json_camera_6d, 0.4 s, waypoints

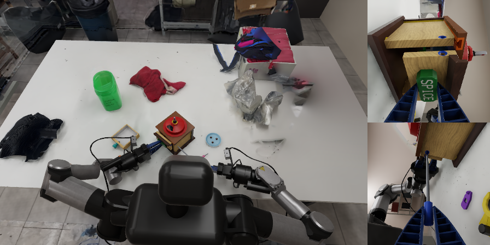R 80 213 1000, -95 -16 27, 19 38 91, 14. L -123 114 1096, 84 -46 31, 0 -56 -83, 28. Camera 1051, 0 -55 -83
{"right": {"position": [0.080, 0.213, 1.000], "rotation": [0.249, -0.911, 0.328, 0.192, 0.379, 0.906], "gripper": 0.014}, "left": {"position": [-0.123, 0.114, 1.096], "rotation": [-0.550, -0.694, 0.464, 0.002, -0.557, -0.830], "gripper": 0.028}}

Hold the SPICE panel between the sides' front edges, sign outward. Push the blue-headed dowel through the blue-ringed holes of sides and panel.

{"right": {"position": [0.080, 0.213, 1.000], "rotation": [0.250, -0.911, 0.327, 0.193, 0.377, 0.906], "gripper": 0.000}, "left": {"position": [-0.116, 0.108, 1.100], "rotation": [-0.549, -0.695, 0.463, 0.002, -0.556, -0.831], "gripper": 0.000}}
